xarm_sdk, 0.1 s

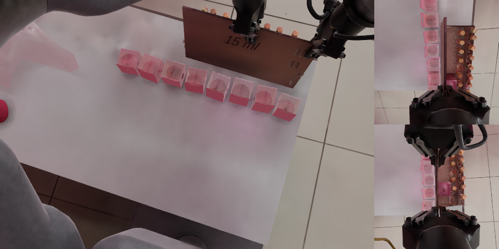R 463 -73 224, -4 15 -99, 100 1 -4, 4. L 462 25 217, -4 -23 -97, 100 0 -4, 4. Camera 146 36 850, 20 9 -98, 31 -95 -2
right.set_servo_cartesian([463.0, -73.1, 224.1, -177.8, -8.9, 90.0])
right.set_gripper_position(35)
left.set_servo_cartesian([462.3, 24.5, 217.2, -177.8, 13.2, 90.6])
left.set_gripper_position(35)

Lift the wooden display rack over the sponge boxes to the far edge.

right.set_servo_cartesian([464.1, -71.3, 224.7, -178.0, -9.2, 90.2])
right.set_gripper_position(0)
left.set_servo_cartesian([463.3, 22.9, 220.0, -178.0, 13.6, 90.6])
left.set_gripper_position(0)
